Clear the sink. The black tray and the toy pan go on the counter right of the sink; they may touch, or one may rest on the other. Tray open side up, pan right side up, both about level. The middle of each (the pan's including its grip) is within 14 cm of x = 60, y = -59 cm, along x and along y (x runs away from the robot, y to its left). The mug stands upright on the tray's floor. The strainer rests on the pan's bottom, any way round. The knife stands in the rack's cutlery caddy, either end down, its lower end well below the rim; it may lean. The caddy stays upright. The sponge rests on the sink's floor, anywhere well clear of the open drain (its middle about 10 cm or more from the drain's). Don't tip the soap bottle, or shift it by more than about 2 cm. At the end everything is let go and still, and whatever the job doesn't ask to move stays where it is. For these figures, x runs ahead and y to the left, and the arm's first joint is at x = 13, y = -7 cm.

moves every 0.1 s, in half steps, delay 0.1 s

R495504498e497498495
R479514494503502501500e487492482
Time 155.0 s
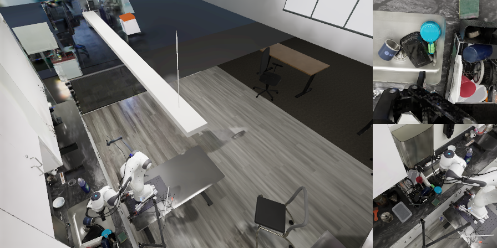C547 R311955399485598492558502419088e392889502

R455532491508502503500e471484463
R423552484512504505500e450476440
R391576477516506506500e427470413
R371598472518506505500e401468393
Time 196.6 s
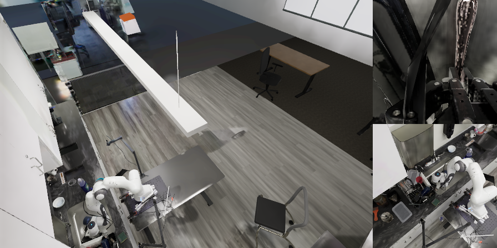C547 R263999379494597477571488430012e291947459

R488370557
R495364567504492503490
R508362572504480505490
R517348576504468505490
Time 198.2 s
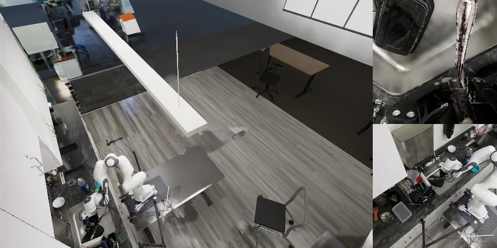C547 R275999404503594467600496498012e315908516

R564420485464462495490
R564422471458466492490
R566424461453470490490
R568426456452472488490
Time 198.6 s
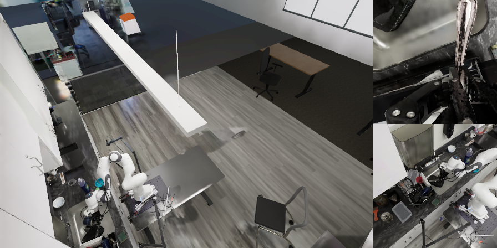C547 R284999402511589456599495515012e318913529

R569426455450474489490
R569424455450476489490
R567424454450476489490
R565422455450478489490
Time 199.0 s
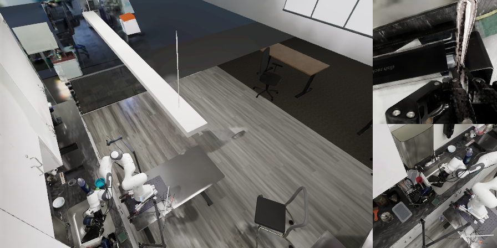C547 R296999395523578441596493528012e316927539

R563424456448478490490
R561426457448478490490
R560426455448478490490
R559426453446480489490
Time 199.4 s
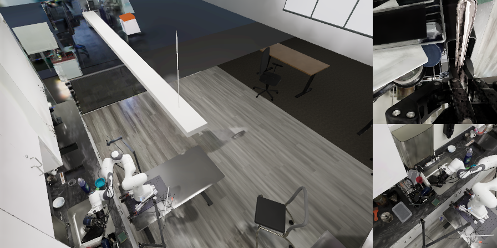C547 R307999388534563430592493539012e313941545

R560436444446480491490
R558446441448482490490
R536458451459488493490
R526470454462492496490e474554479
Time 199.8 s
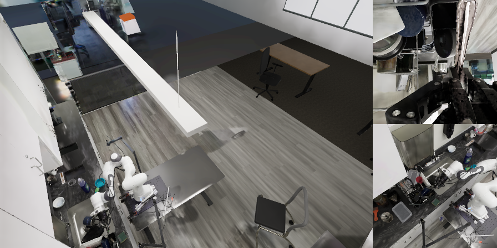C547 R318997381546546424587496550012e309956545

R515480457467496501490e475536477
R508488461472498502490
R504494467477498502490
R499494471479498503490
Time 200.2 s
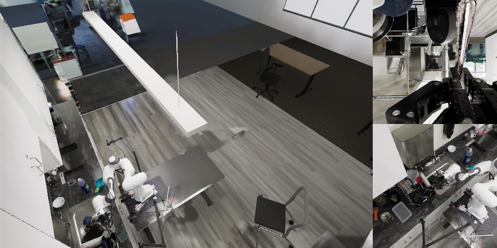C547 R325995375551534421584499554012e305964541

R492492475479500503490e485508483
R487492478482502504490e489500486
R484494481483502506490
R485496483486502507490
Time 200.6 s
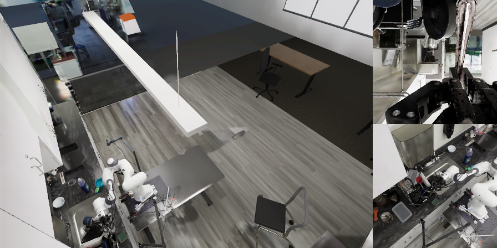C547 R328995372554529421583500556012e302967538

R485498483485502505490
R483496484485504505490e493494490
R479494488487504504490e495490494
R476492492490504507490
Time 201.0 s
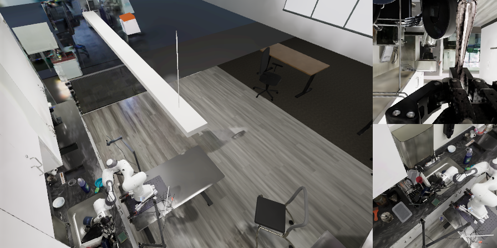C547 R330996370555525421582502557012e300968536

R474496497493506508490
R473496500494506510490
R471496501494506510490
R477498502495504509490
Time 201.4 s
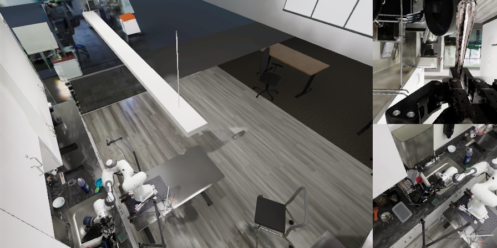C547 R329995369555523419582503557012e300968535

R484500503499502507490
R489502505501502506490
R496502506
R500502504
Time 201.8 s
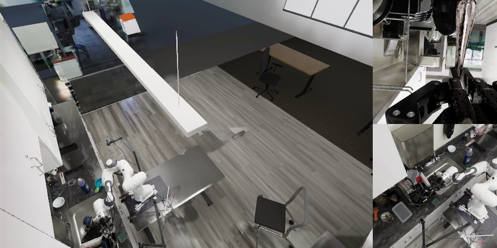C547 R327995368553523418583506555012e300967535

R504500505
R506498504
R505498502
R503498501
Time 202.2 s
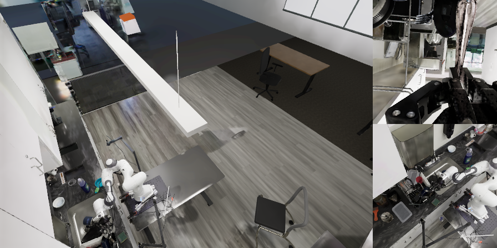C547 R326996369552525418583507555012e300965535

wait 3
R500514500
R500530500
R499546503
R498558501
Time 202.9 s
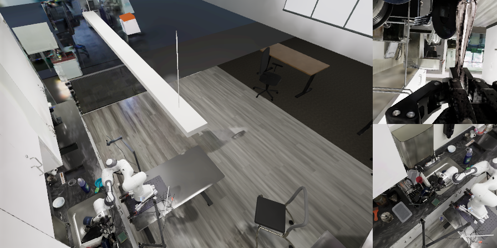C547 R327997369552525418583506555012e300966536

R496562500
R495562498e493522490
R496562495e491524486
R496560493
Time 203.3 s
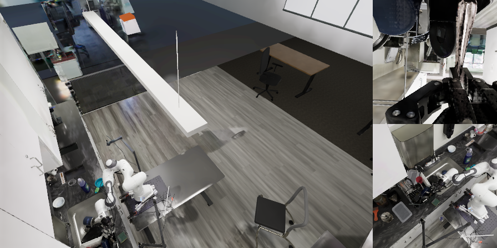C547 R326999371552525418584506555012e300967536

R499546489
R501542488
R501536488
R503536488e488520479
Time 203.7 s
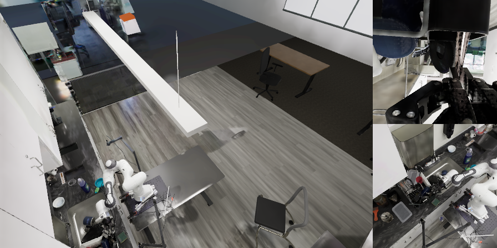C547 R326999372551526418584506554012e300968536

R502528486e486516480
R504526485
R505526487
R505526488
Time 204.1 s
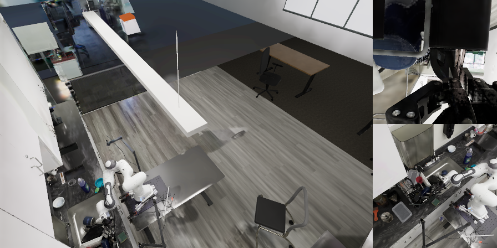C547 R325999372551525418584506554012e300969535

R505528488
R505526488
R507522488e486508480
R508514485e486508480
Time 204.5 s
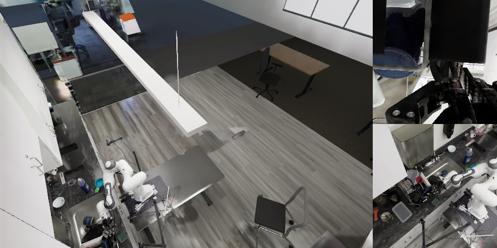C547 R325999373551526418584506554012e300969535

R508510485
R509510487
R508508489
R506508490
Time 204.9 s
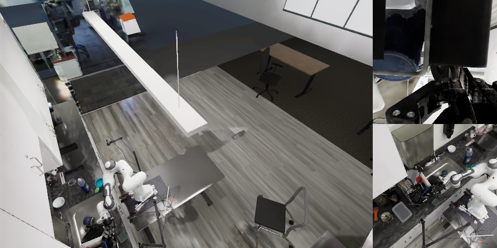C547 R325999372551524417584506554012e299969534

R506508490
R505506493500496500522
R502504495499498498522
R501500497499498498522
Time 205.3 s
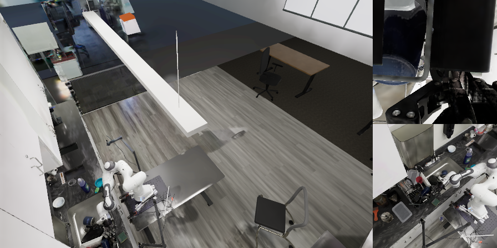C547 R326999371552525418583507555016e298969532

R500498500499500498513
hold
hold
hold
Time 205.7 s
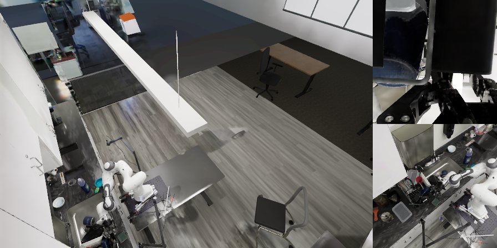C547 R326999370552525418583507555034e298969532

hold
hold
hold
hold
hold
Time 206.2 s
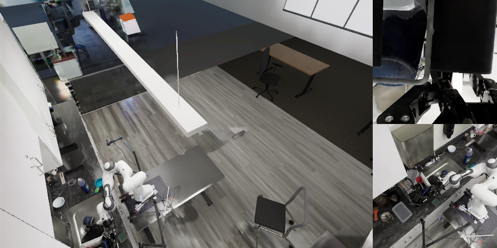C547 R326999370552524418583507555034e298970532

hold
hold
hold
hold
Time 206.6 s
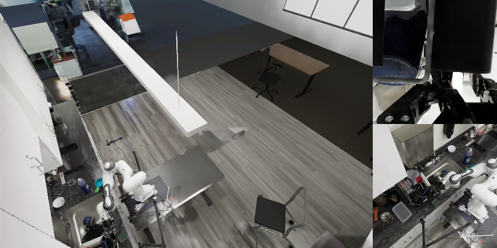C547 R325999371552524418583506555034e298970532

hold
R491492518
R481484534
R465474555
R455464571
R446464577506504504466
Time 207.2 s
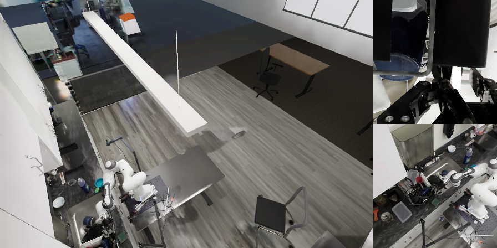C547 R322999375553523418583506555034e302970537

R445468578512508505466
R442484568524516508469
R442498559537522508480
R442512550546528508490
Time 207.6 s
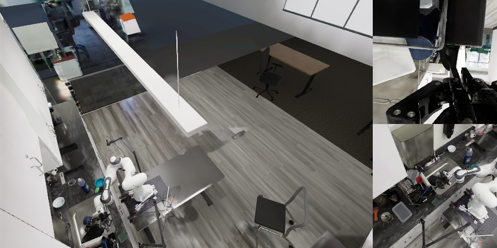C547 R312999385547525415586507550005e311965547

R438520546554534509500
R435526545559536511500
R430530548559536511500
R424538550561536510500
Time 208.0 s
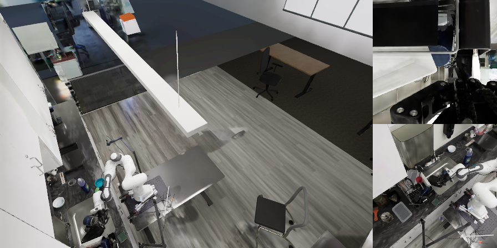C547 R301999390533541415593501537000e314948547

R420542550561538510500
R416548548560536509500
R414550542559536507500
R411554537555534504500
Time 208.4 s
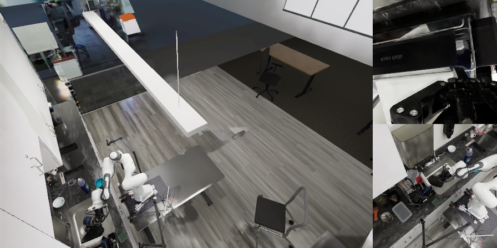C547 R290999396520560422598495521000e316927539

R404552531554532505500
R400552527551530504500
R396552524548530503500
R395552522547528500500
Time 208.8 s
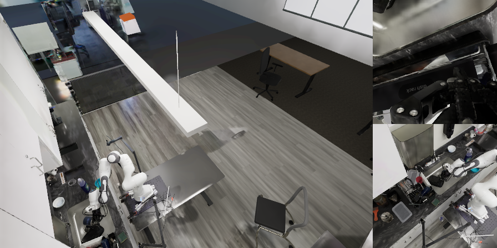C547 R279999402512575435599489506000e316913526

R396550520544526499500
R400548518543526497500
R401544515540524496500
R401542512538524495500e479486392
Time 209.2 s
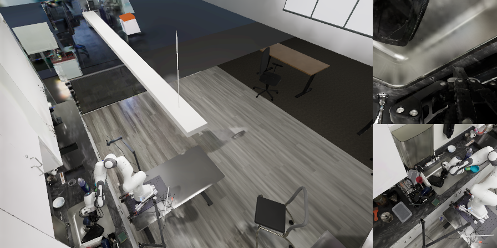C547 R267999406509585449599485493000e312908510

R402538510536524496500e475498403
R402538510535524494500
R405540511535522494500
R406542508534522492500
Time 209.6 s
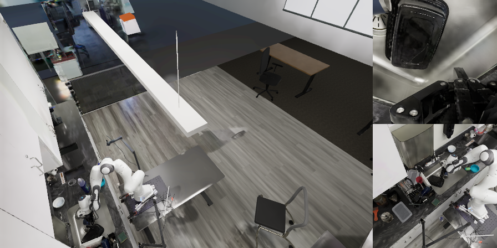C547 R255999410509592462596482480000e307908498

R406544504532522493500
R408548498530522492500
R407554496530522492500
R408558494530522492500
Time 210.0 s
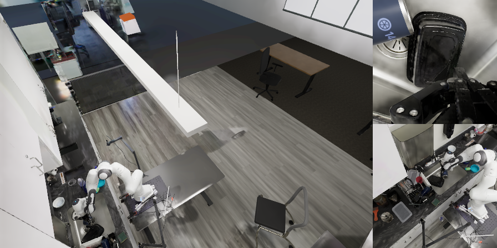C547 R244999414512596476593481468000e303913489

R410558493528520493500
R429544486521516497500
R442544482515512499500
R455544482513510500500
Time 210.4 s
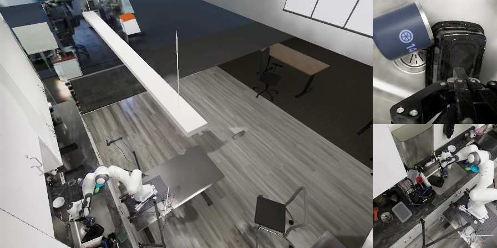C547 R235999416516598487589480459000e296921482

R463544484512508501500
R467538483510508502500
R473532482506506504500
R477524480507504505500
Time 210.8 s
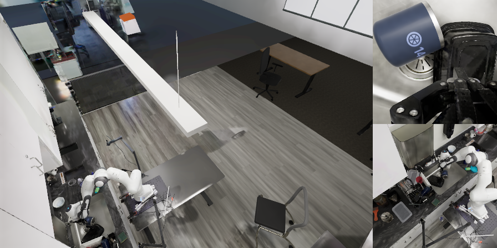C547 R232999417518598490587479456000e293928479

R480518481505504506500
R481514480505504506500
R483512479505504506500
R484514481505502506500
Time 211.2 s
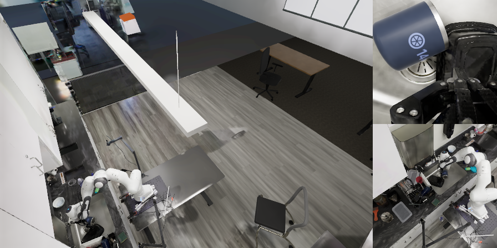C547 R231999417519598490587479455000e292931479

R483512479504502507500
R483506479504502507500
R483502479504504507500
R481498480504504509500
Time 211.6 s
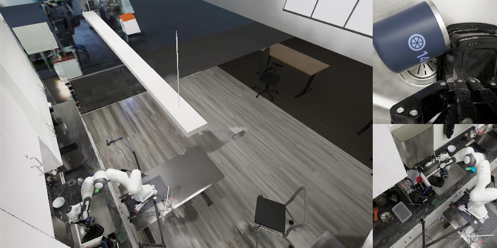C547 R231999417519598490587479455000e291933478

R481496480504502509500
R483494479504502509500
R483494479504502507500
R487494482504504507500
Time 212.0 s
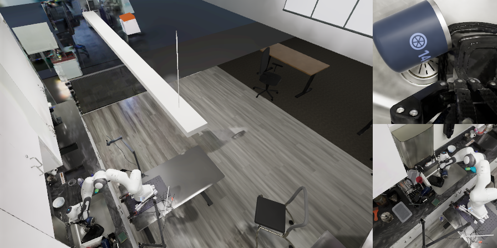C547 R230999416518598491587480455000e291933478

R489498487
R494500496
hold
R500500504
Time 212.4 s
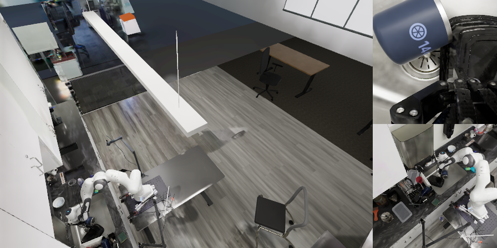C547 R229999414515599492587483453000e291933476

hold
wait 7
R503520501
R502540504
R500566504
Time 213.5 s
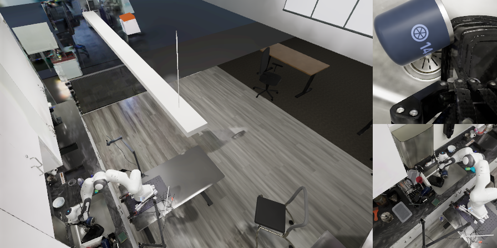C547 R229999414515599493587483453000e291934476

R496588506
R492592502
R488590497
R491576491
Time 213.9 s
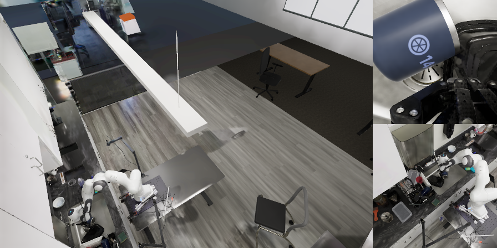C547 R230999416516598492586482453000e289939476

R496564487
R508540480503502505500
R520522477504506509500
R530510479507510510500
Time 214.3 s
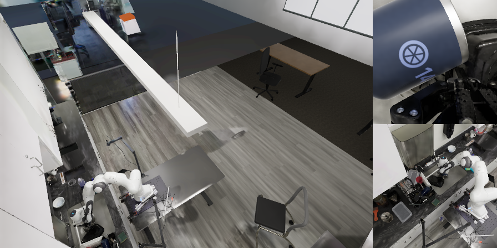C547 R232999414515598491586482452000e287946474

R540502482509512509500
R546496489512516510518
R547488495513520514518
R544484503516522514525
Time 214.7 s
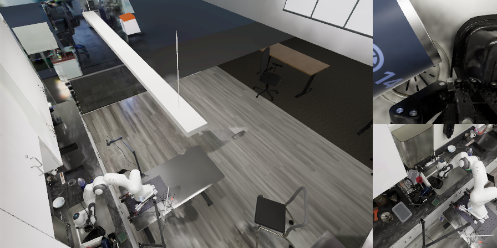C547 R237999410510599491583486446007e288945469

R540482509516524514515
R542480517515530513526
R545480523515536513518
R548482526512540507516
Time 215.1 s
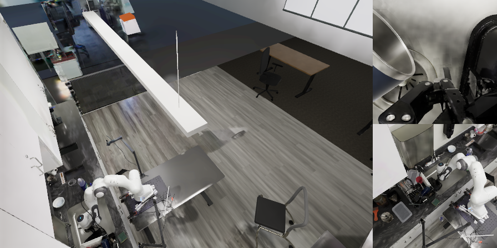C547 R243999409504600496575495435034e292940461

R552484524509542505506e532456465
R538482519505530502500
R520482519503524501500
R504482518503520501500
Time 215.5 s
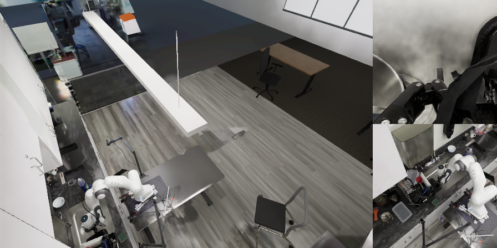C547 R250999410501600498563498422046e295936457

R490486507496518495500
R486488494488516490500
R486490489487512491500
R491498486481508485500
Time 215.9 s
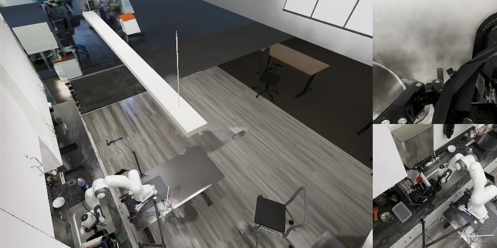C547 R250999411502600496556495417046e294936459

R497506486478502482500
R502510486480500483500
R502514486478498482500
R505516482477496480500
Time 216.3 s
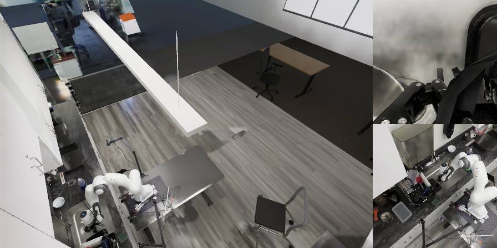C547 R249999409507599486552484416046e291937468

R505514482480496483500
R502514481480496483500
R502514481480496483500
R501512484485496487500
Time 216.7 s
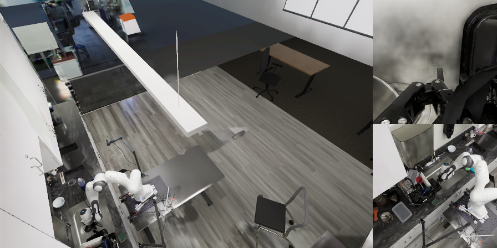C547 R250999408513596476551473418046e288941477

R499510485488498490500
R500510487494498492500
R501508488496496493500
R503506488497496495500
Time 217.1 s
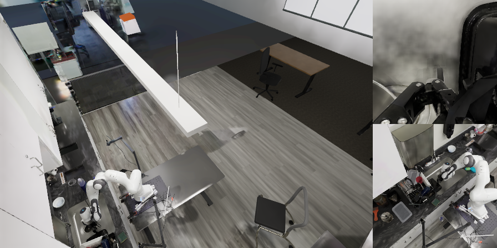C547 R250999407516595472550468420046e287944481

R503504488497496495500
R504504489497496495500
R504504489
R504504489
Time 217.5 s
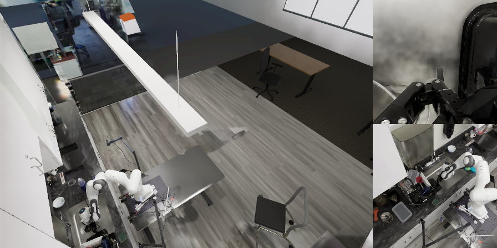C547 R250999407518594472551466421046e286945481

R505504491
R505502491
R505502493
R505502493
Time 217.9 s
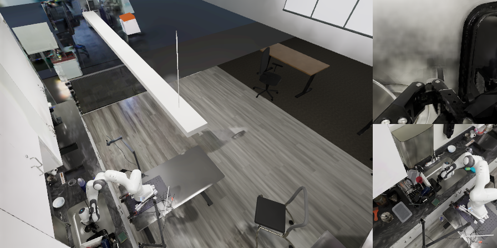C547 R250999407519594472551466421045e286946481

R505502493
R505502493
R505502493
R505502493
R505502493
R511492486496500497500
R515484480494500496500
R519474475488500493500
R522466472481500489500
R525462470475500485500
R529460468472500483500
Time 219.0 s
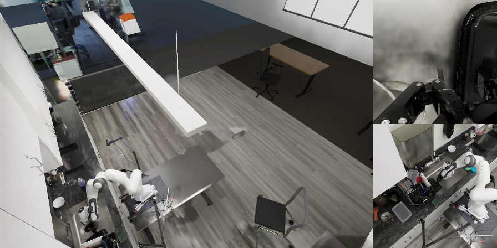C547 R250999406522592467550461423045e286946485

R531464467468500480500
R532466465467500478500
R532472465467500478500
R533478466467500478500
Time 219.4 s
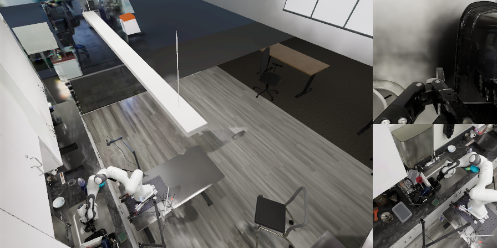C547 R251999403530584454545446429045e286949496

R533484466467500478500
R531488467467500478500
R532488469470500479490
R529488473472500480490
